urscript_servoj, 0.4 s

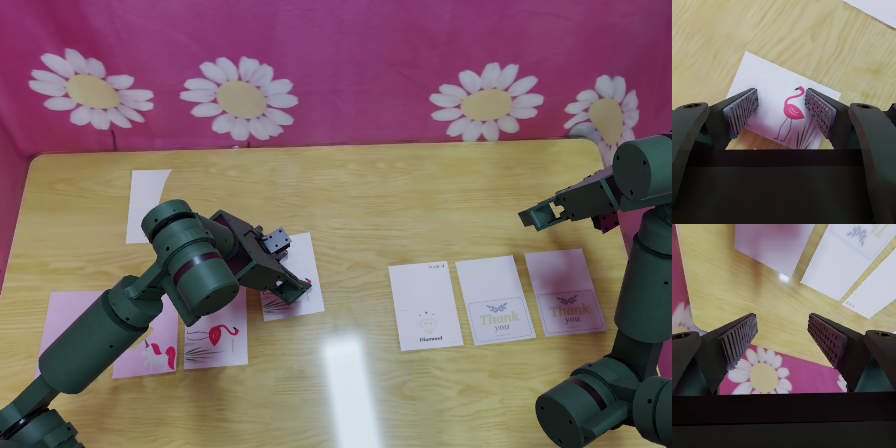R joints -64 112 -105 122 -15 -129 -15, 472 -316 112, 34 15 -93, -41 91 0, 61. L joints -115 -98 144 -100 -17 97 0, 448 69 16, 19 -34 -92, -88 -48 -1, 59. Camera 54 36 929, 46 -4 -89, -10 -100 0
servoj([-1.1247, 1.9579, -1.8398, 2.1256, -0.2624, -2.2594, -0.2546]) # right
rq_move(73) # right
servoj([-2.0007, -1.7136, 2.5126, -1.7499, -0.2990, 1.6957, -0.0079]) # left
rq_move(77) # left

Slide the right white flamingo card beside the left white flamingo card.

rq_move(74) # right
servoj([-1.9612, -1.6938, 2.5400, -1.8269, -0.2968, 1.7282, -0.0152]) # left
rq_move(76) # left
